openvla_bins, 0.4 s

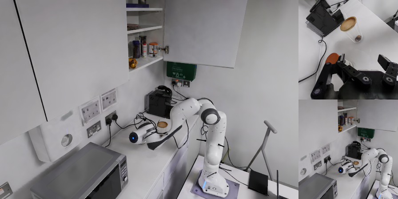R 13 288 1516, 33 15 93, 61 72 -33, 88. Camera 1071, 0 -90 -43

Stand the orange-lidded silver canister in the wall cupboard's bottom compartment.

116 135 139 145 108 79 255
